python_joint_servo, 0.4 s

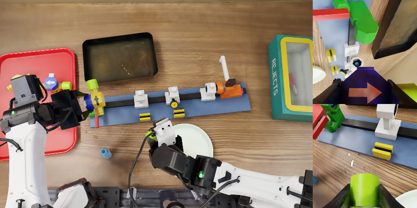R joints 70 76 30 3 24 37, 178 45 106, 60 49 -63, 47 -86 -21, 28. L joints 19 70 51 -53 36 -87, 270 240 168, 45 -47 -76, 89 30 34, 45. Camera 24 35 906, 31 0 -95, -1 -100 0
right.servo_j([1.216, 1.330, 0.523, 0.047, 0.415, 0.651])
right.gripper.move(0.028)
left.servo_j([0.333, 1.230, 0.895, -0.917, 0.632, -1.518])
left.gripper.move(0.045)

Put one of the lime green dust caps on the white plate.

right.servo_j([1.184, 1.210, 0.398, -0.048, 0.434, 0.540])
right.gripper.move(0.017)
left.servo_j([0.261, 1.127, 0.830, -0.850, 0.514, -1.431])
left.gripper.move(0.033)
